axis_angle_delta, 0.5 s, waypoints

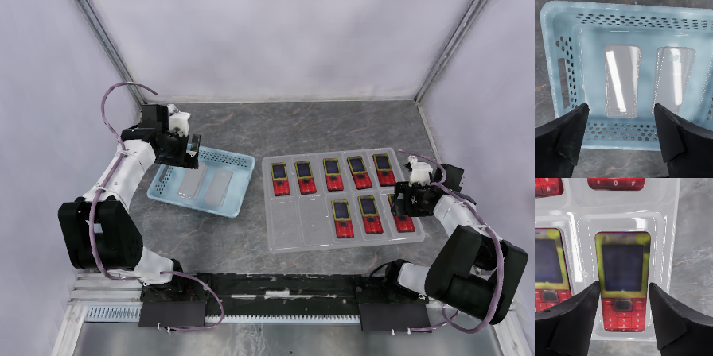R 243 -388 41, 50 5 -86, 4 -100 -4, 55. L 356 308 141, 50 -10 -86, -20 -98 0, 79. Camera -111 18 857, 50 3 -87, 1 -100 -3

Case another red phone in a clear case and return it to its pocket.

right position: 0.0 0.0 -0.7; rotation: -0.64 0.11 0.76 0.7; gripper: 7.1
left position: -0.6 0.1 -0.3; rotation: -0.06 1.00 -0.02 1.4; gripper: 8.0
